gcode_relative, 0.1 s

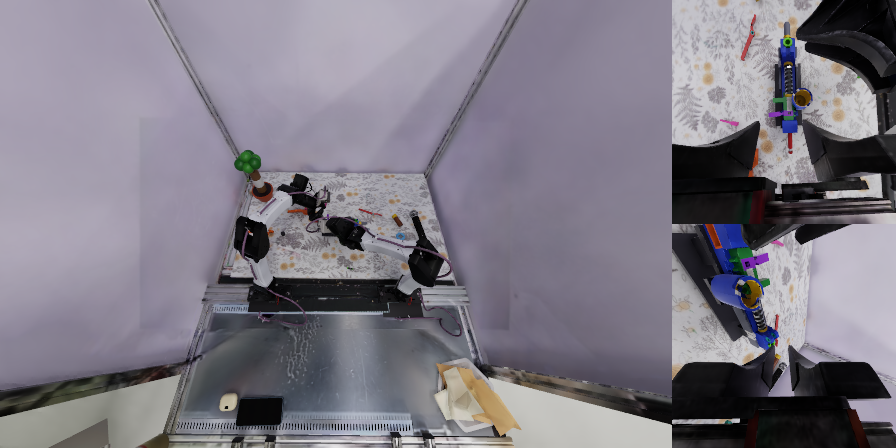R 313 -58 162, 82 11 -57, 58 -11 81, 24. L 359 59 157, 2 -80 -60, -100 0 -3, 68. Camera -175 -4 972, 50 0 -87, 1 -100 0

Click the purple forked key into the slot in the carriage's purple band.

T1 G91 G1 X0.0 Y0.0 Z0.0 A0.0 B0.0 C0.0 S22.9
T2 G91 G1 X0.0 Y-0.2 Z-2.5 A0.1 B0.2 C0.0 S68.0
